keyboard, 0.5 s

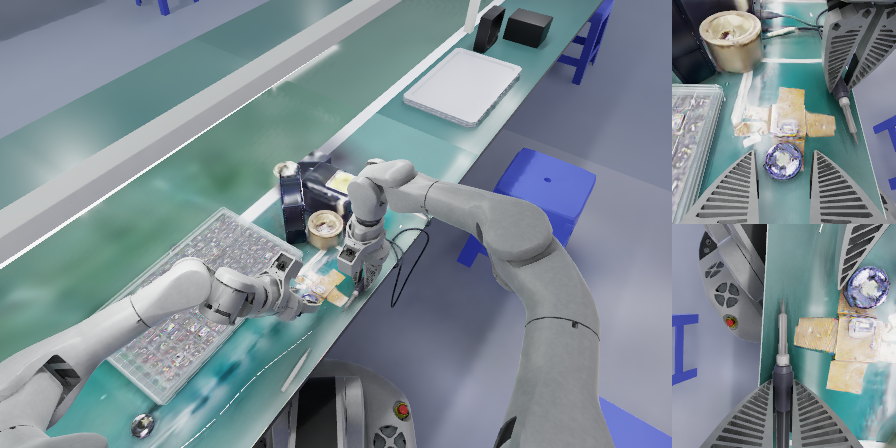R 70 930 631, 0 100 0, -85 0 53, 17. L -70 920 577, 34 81 48, 83 -1 -56, 61. Camera 951, 0 75 66, 100 0 0

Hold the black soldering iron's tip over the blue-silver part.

R> a12 r26 w20 i4 e7 l4 x17 L> a32 r25 s45 i3 l2 z19
